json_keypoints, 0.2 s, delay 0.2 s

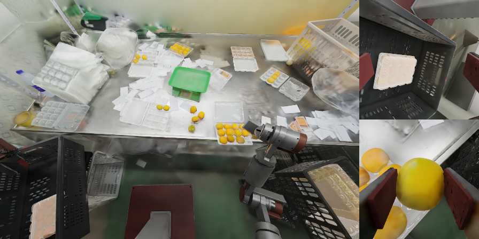R 553 -621 133, 26 -48 -84, -73 -66 15, 41. L 398 591 167, -52 -50 -70, -51 -48 72, 84. Camera 333 -175 764, 46 -1 -89, -2 -100 0
{"right": {"points": [521.4, -562.9, 233.6, 575.3, -600.5, 128.7, 531.0, -640.7, 137.8]}, "left": {"points": [460.1, 650.2, 250.7, 371.8, 565.9, 204.1, 424.7, 615.5, 129.8]}}

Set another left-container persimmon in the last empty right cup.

{"right": {"points": [507.4, -542.6, 177.2, 560.5, -580.0, 72.2, 519.2, -619.3, 81.1]}, "left": {"points": [460.2, 650.4, 250.6, 371.9, 566.0, 203.9, 424.8, 615.5, 129.6]}}
